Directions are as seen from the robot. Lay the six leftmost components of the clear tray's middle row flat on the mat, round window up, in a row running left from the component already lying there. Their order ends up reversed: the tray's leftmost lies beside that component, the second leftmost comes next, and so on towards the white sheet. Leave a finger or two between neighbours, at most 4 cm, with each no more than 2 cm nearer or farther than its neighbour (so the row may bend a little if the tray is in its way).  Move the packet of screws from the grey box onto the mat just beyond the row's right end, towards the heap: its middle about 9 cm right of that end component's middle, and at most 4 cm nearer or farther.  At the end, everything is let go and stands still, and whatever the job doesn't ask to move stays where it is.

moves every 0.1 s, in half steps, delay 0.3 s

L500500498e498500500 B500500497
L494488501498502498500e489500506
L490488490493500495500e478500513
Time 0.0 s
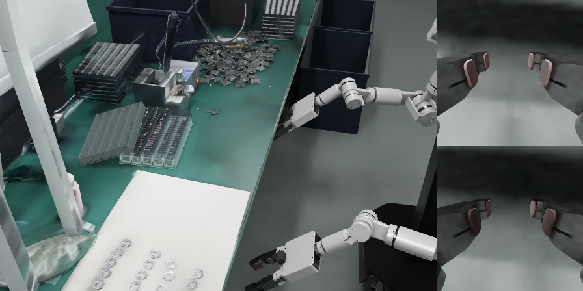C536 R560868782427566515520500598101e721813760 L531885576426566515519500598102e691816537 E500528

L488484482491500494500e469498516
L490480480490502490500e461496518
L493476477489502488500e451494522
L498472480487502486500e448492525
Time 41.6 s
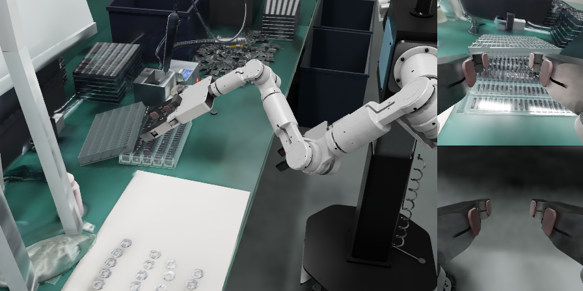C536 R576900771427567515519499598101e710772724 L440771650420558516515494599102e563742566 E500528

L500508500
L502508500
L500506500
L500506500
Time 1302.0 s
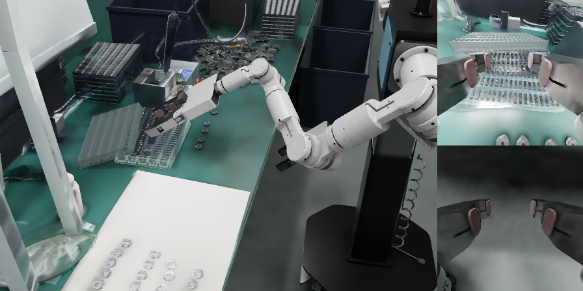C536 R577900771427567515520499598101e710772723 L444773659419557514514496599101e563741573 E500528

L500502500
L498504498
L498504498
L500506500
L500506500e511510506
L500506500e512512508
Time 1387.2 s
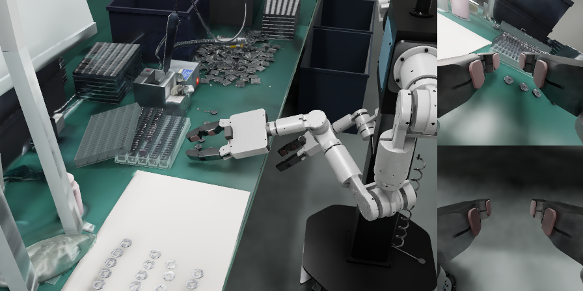C536 R576900771427567515520499598101e710772723 L476780634407535512500465594057e616780557 E500528

L494476499487502496532
L490470500487500496508
L490468502487502498500
L494476501489502498500e461484508
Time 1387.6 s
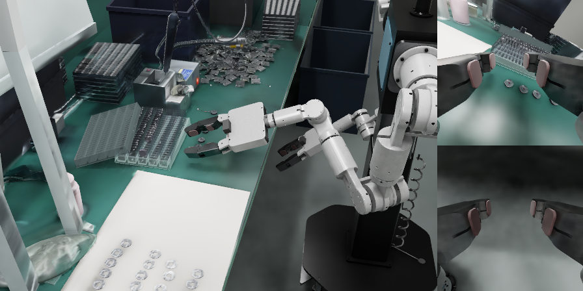C536 R576900771427567515520499598101e710772723 L475776634408538510500473596087e611777562 E500528

L492478500491500496519e453480509
L487472498489502496518
L486468501489502496505
L488472500489502494500
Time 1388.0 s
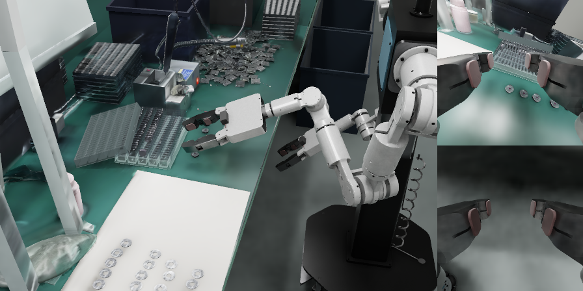C536 R576900771427567515520499598101e710772723 L474770633409542507499481598096e604774567 E500528

L490474500491502496500e455474511
L494486501e469486498
L496490501
hold
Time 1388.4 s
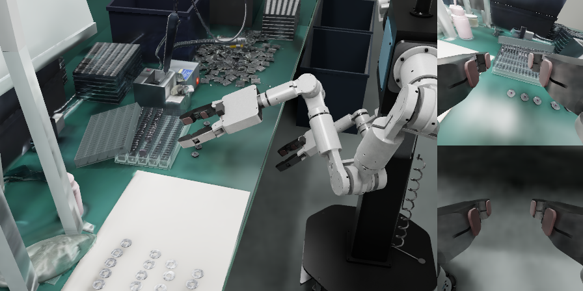C536 R576900771427567515520499598101e710772723 L471764633411546505500489599102e596769572 E500528

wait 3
L496500511e495496503
L486502542500506498500e475482509
L473502579497512496500e450464514
L463500601495516493500e429444522
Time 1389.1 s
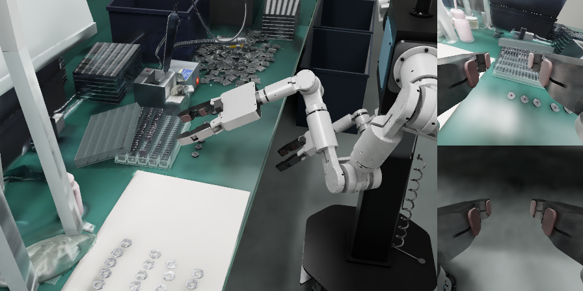C536 R576900771427567515520499598101e710772723 L471764634411546505500490599102e591766572 E500528

L456498608494516491500e418426528
L449496602494514489500e414410529
L447496584493510487500e416398529
L447488563495504487500e424390527
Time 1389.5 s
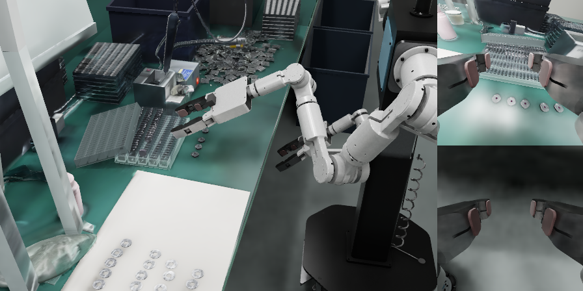C536 R576900771427567515519499598101e710772723 L462767656416553513511493599102e578753577 E500528

L451482540497500486500e436388525
L456478523499496486500e447394521
L465478509500494488500e463408518
L471474500500494492500e474428513
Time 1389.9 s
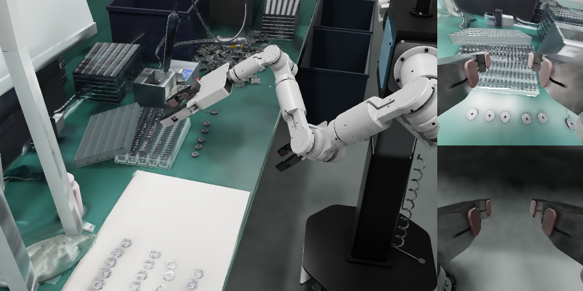C536 R576900771427567515519499598101e710772723 L454767669423562515514494599101e565735582 E500528

L484482499e487458507
L492490500e494484501
hold
hold
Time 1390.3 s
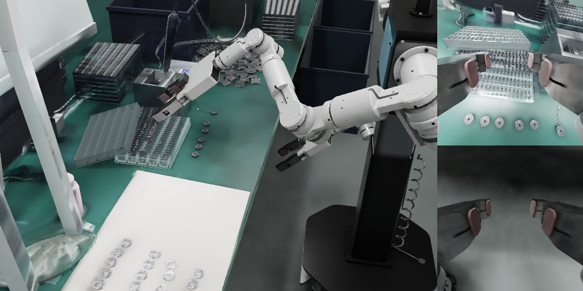C536 R576900771427567515520499598101e710772723 L448763671427567513510492599101e558720585 E500528

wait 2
L502512502499500496500
L504524499499500494500
L504528497499500494500
L504526501499500494500
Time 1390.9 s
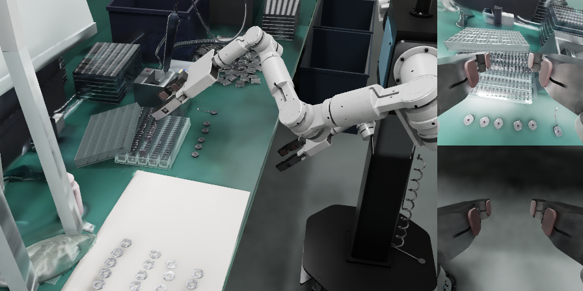C536 R576900771427567515520499598101e710772723 L448765670428568512510493599101e558718585 E500528

L504528499499500494500
L502518500
L506516499499498486500
L510520498497498476500
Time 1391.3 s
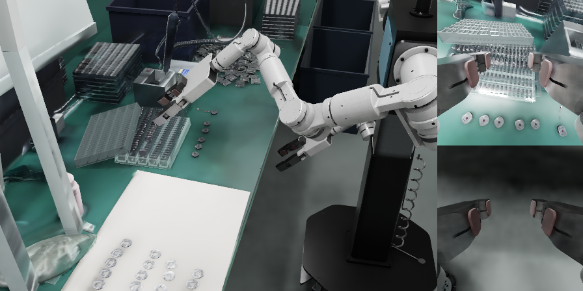C536 R576900771427567515520499598101e710772723 L449770670430571512509493599101e558717587 E500528

L506516499499498486500
L504514497501498494500
L504516499
L500510500
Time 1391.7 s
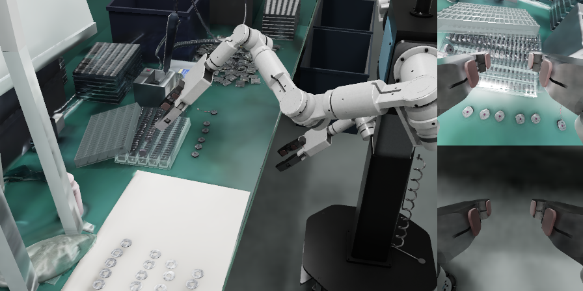C536 R576900771427567515520499598101e710772723 L450774670439578510507493599101e558712590 E500528

L500508500
L502508500
L506506499
L508502498
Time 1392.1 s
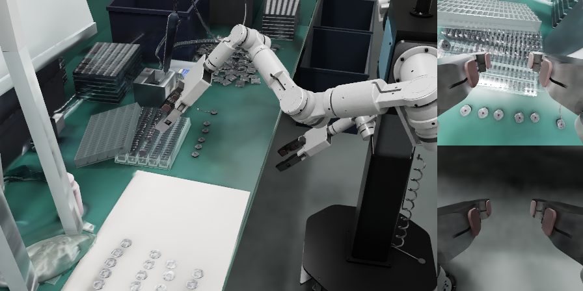C536 R576900771427567515520499598101e710772723 L451776670440579511507492599101e558712590 E500528

L510502498
L512502498
L510502498
L510502498
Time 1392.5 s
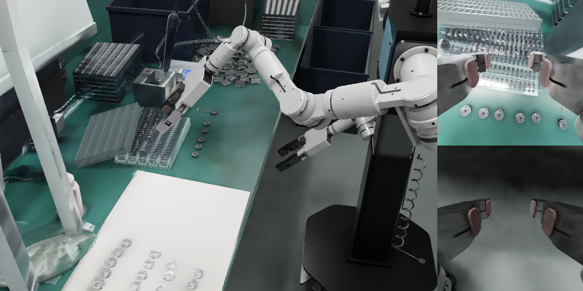C536 R576900771427567515520499598101e710772723 L452777670439579511508493599101e559713590 E500528

L510502498
L510502498
L508502498
L506500501
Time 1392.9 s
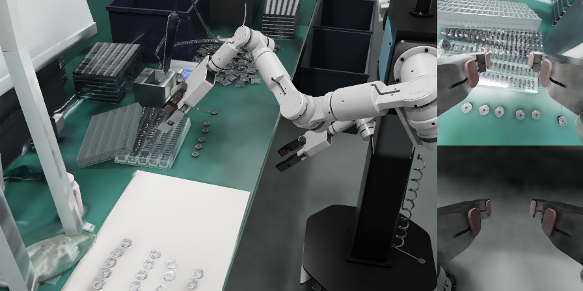C536 R576900771427567515520499598101e710772723 L454776670439579511508493599101e559715589 E500528

L502500502
L498500500
L496490501
L494484499
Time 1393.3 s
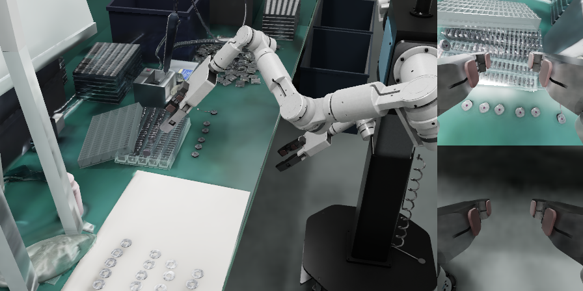C536 R576900771427567515520499598101e710772723 L455776670439579511508492599101e559715588 E500528

L490482492499500506500
L489484484500502510500
L490488480500502508500
L489490476500502508500
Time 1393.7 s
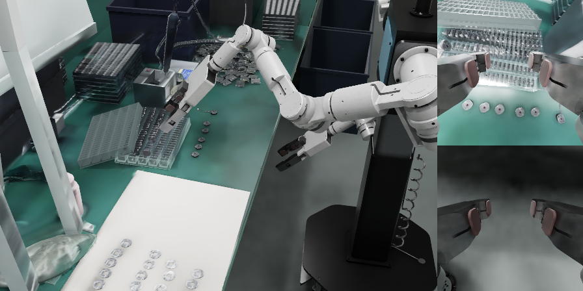C536 R576900771427567515520499598101e710772723 L454774669438578511507493599102e558715587 E500528

L488488480500502510500
L493494485501500506500
L493498485501500504500
L487498478501502506500
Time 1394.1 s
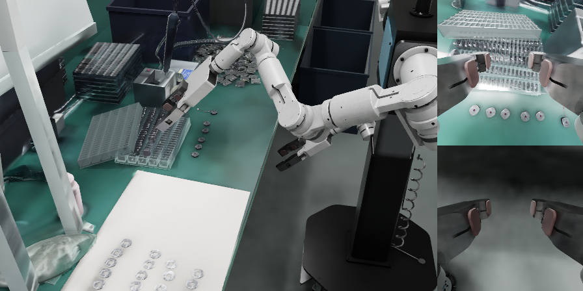C536 R576900771427567515520499598101e710772723 L451771664433573512510493599102e557721581 E500528

L487500474501502506500
L488502472499500504500
L489500474499500504500
L487498476501500506500e507528482
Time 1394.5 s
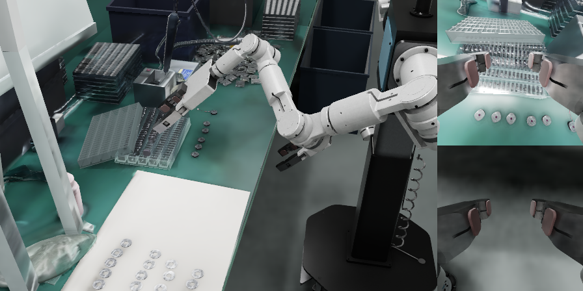C536 R577900771427567515520499598101e710772723 L449771660431571512510493599102e556724577 E500528

L489500478e509530486
L493504477501500504500
L491500477499500506500
L492504479499502506500
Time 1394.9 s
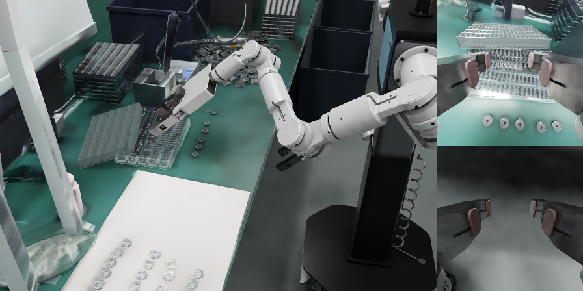C536 R577900771427567515520499598101e710772723 L446771654428568512511493599102e556729571 E500528

L492504481499502506500
L492504481e512526489
L495502485501500504500e515526495
L497502486
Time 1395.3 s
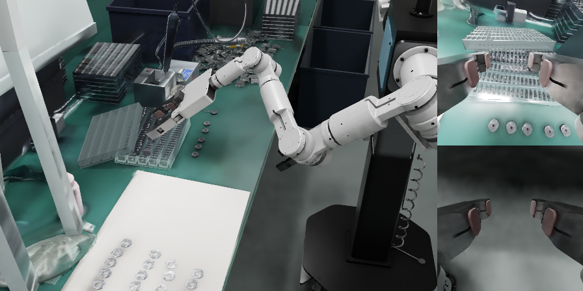C536 R577900771427567515520499598101e710772723 L444771650425565513512494599102e557733568 E500528

L496502489501502504500
L494502489
L496504489498500502500e512516500
L498500490e513518504
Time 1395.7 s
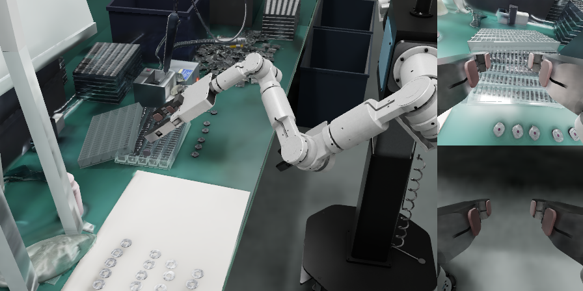C536 R577900771427567515520499598101e710772723 L443771648423562514513494599102e559738565 E500528

L498502492
L499502496
L499502496501500504500
L497502495
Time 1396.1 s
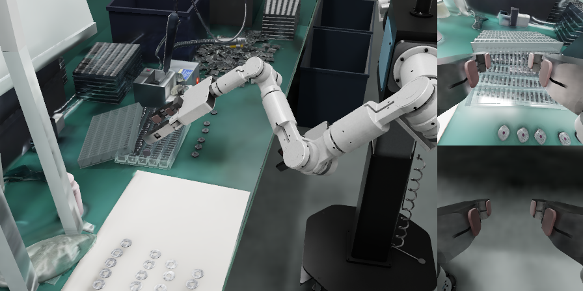C536 R577900771427567515520499598101e710772723 L442771646422562513513495599102e560740564 E500528

L499506494
L497504496498502502500
L497502496e513516502
L499504494500500502500e515518505
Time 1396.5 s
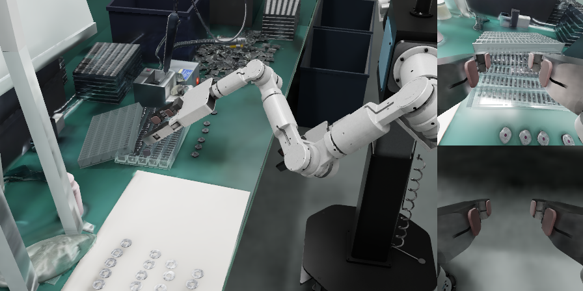C536 R577900771427567515520499598101e710772723 L442771644421560513513495599102e561742563 E500528

L499504496
L499504496498500502500
L497502495
L497504495500500502500
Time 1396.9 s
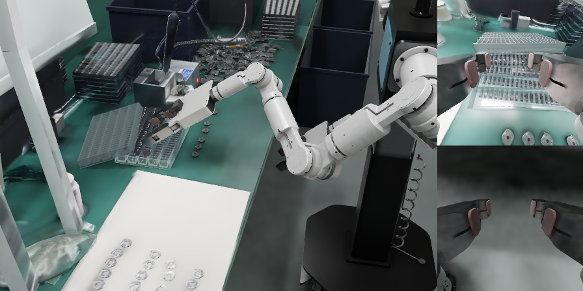C536 R577900771427567515520499598101e710772723 L442773644421559514514495599102e563744562 E500528

L499502496
L499504496500500502500
L497504496e512516500
L499502496e511512504
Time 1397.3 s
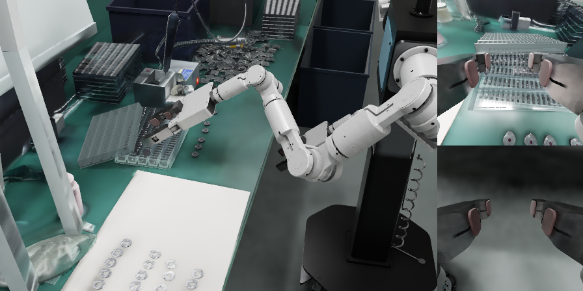C536 R577900771427567515520499598101e710772723 L441773643420558514514496599102e564746562 E500528

hold
hold
hold
hold
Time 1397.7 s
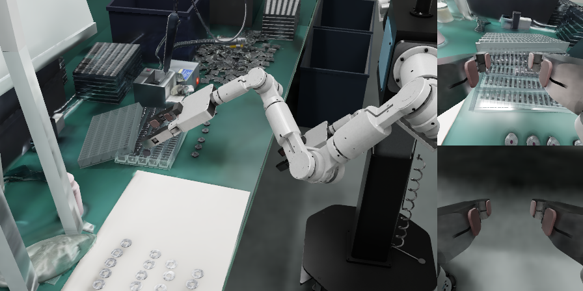C536 R577900771427567515520499598101e710772723 L441773642419557514514496599102e565747561 E500528

L500502498
L502504498
L502506498
L502506498
L500504498
L500504498
L500506500
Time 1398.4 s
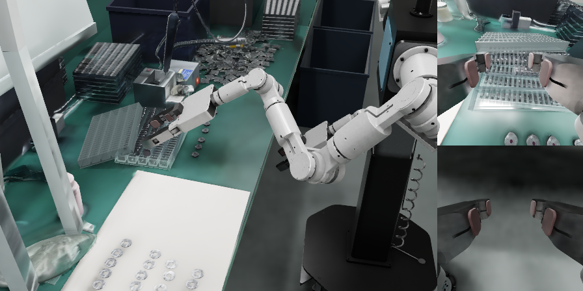C536 R577900771427567515520499598101e710772723 L441774642419557514514496599102e565748561 E500528

L500504500
L500504500
L500504500
L500506500
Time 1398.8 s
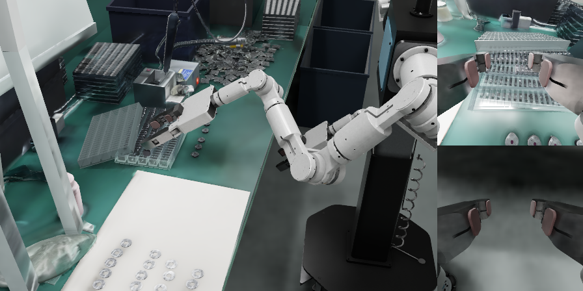C536 R577900771427567515520499598101e710772723 L441775642419557514514495599102e566748561 E500528

Le509510502
L500502498e509508502
L502504500
hold
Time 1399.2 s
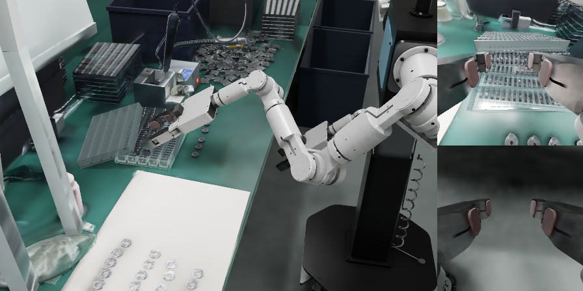C536 R577900771427567515520499598101e710772723 L441775642419556514514495599101e566749561 E500528

hold
hold
hold
L498502498
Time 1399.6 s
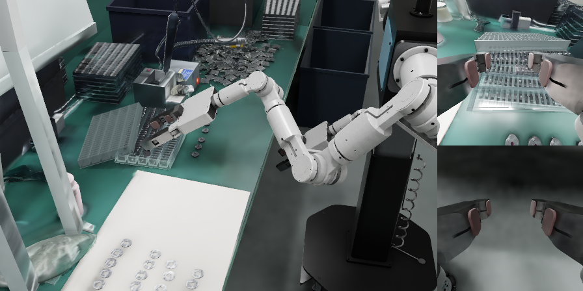C536 R577900771427567515520499598101e710772723 L441775642418556514514496599101e567749561 E500528

L495504497
L496502499
L496502499
hold
L498502500
L498502500
L496500501
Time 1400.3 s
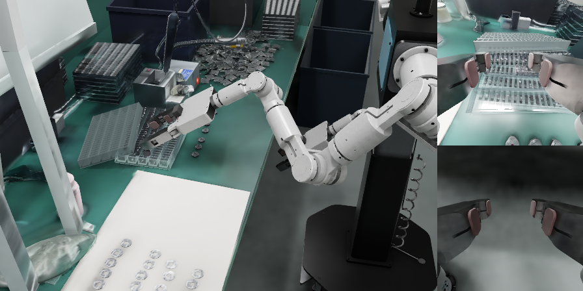C536 R577900771427567515520499598101e710772723 L440775642418556515515496599101e566749561 E500528

L496502501
hold
L498502498
L496502501
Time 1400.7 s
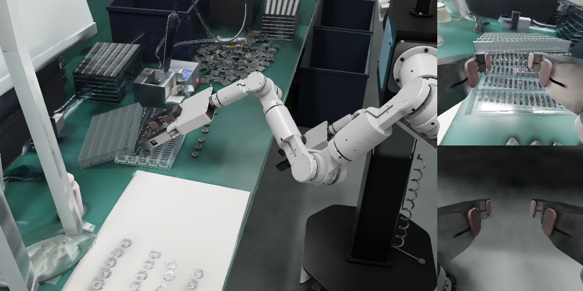C536 R577900771427567515520499598101e710772723 L439776642418556515515496599101e566749561 E500528

hold
hold
L502500498
L504498497
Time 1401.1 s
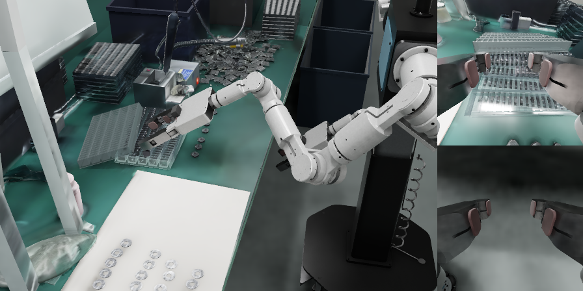C536 R577900771427567515520499598101e710772723 L439776642418556515515496599101e566749561 E500528

hold
hold
L500502500
L498504500
hold
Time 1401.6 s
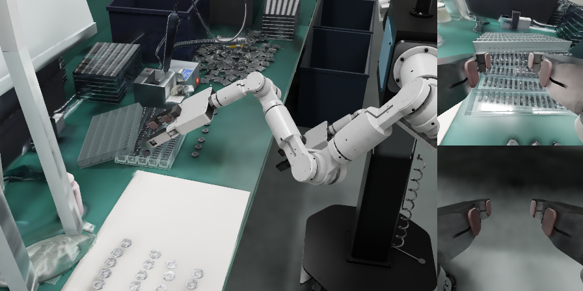C536 R577900771427567515520499598101e710772723 L439776642418556515515496599102e566749561 E500528

hold
hold
L502500500
L504498499
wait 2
L498500500
L496502501
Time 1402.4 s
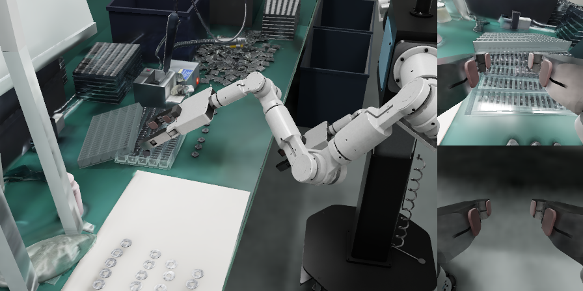C536 R577900771427567515520499598101e710772723 L439775642418556515515495599101e566749561 E500528

hold
hold
hold
L502500498
L504496499
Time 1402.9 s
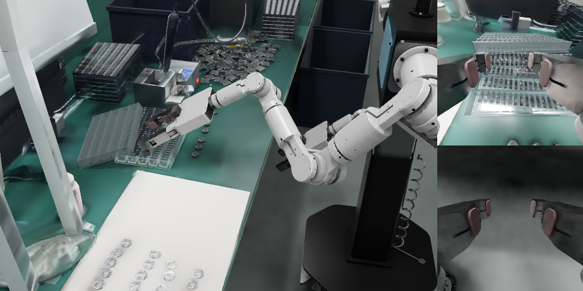C536 R576900771427567515520499598101e710772723 L439776642418556515515495599101e566749561 E500528

hold
hold
L498500500
L496502501
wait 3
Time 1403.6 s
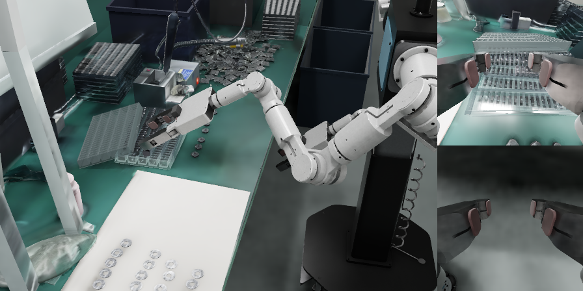C536 R577900771427567515520499598101e710772723 L439776642418556515515495599101e566749561 E500528

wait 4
L502500498
hold
L498494500
L496490501
L494488501
L492486502
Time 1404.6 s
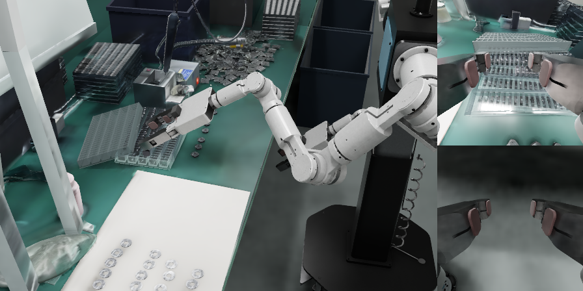C536 R577900771427567515520499598101e710772723 L439776642418556515515495599101e566749561 E500528

L494484499
L496482499
L500488500
L504494499
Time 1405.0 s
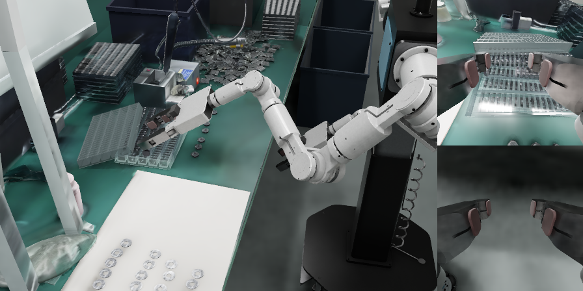C536 R577900771427567515520499598101e710772723 L438774642419557514514495599101e565748562 E500528

L504498499
L504498499
L506496499
L506498499
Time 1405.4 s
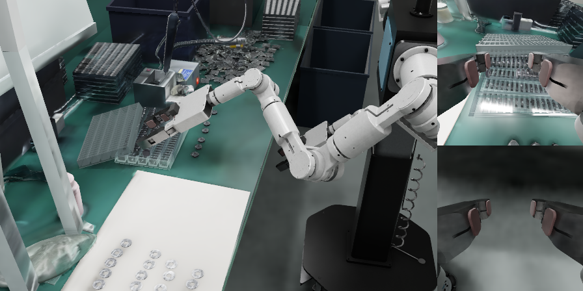C536 R577900771427567515520499598101e710772723 L438773641419557514513495599101e565747562 E500528

L504498499
L504498499
L506500499
L505502497
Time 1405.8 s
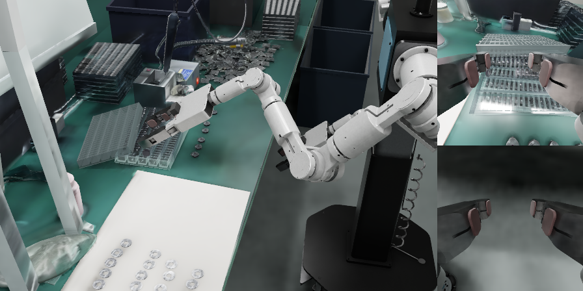C536 R577900771427567515520499598101e710772723 L439773641419557514513495599101e565747562 E500528

L504502497
L504500499
hold
hold
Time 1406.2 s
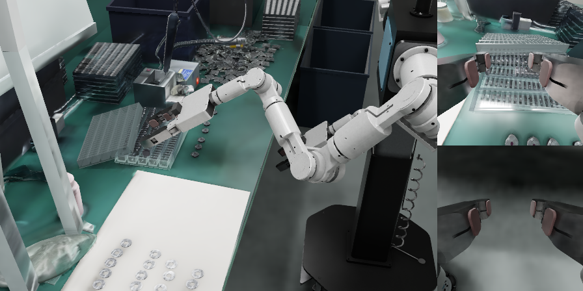C536 R577900771427567515520499598101e710772723 L440773642419557514514495599101e566748562 E500528

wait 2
L500502498
L500504498
L502504498
L500504498
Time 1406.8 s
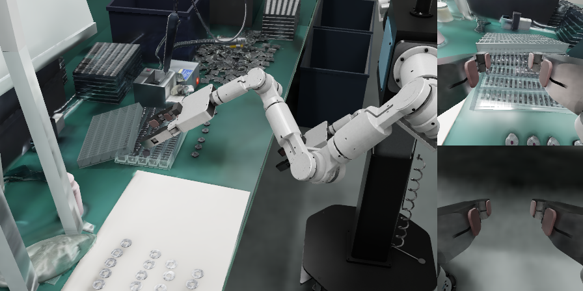C536 R577900771427567515520499598101e710772723 L440773641419557514514495599101e566748562 E500528

L500504498
L500504498
L500504500
L500504500
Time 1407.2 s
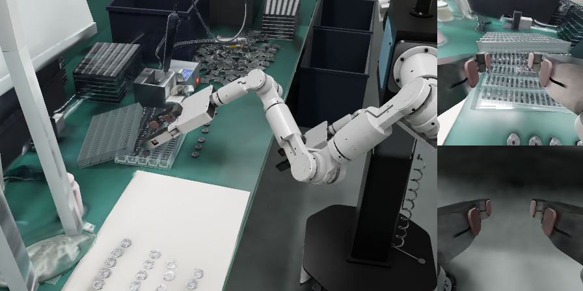C536 R577900771427567515520499598101e710772723 L440774641419557514514495599101e566749561 E500528

L500504500
L500504500
hold
L500504500
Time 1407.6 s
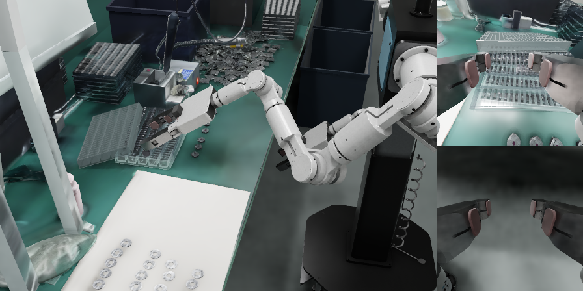C536 R577900771427567515520499598101e710772723 L441775641419557514514495599101e566749561 E500528

L500504500
hold
hold
hold
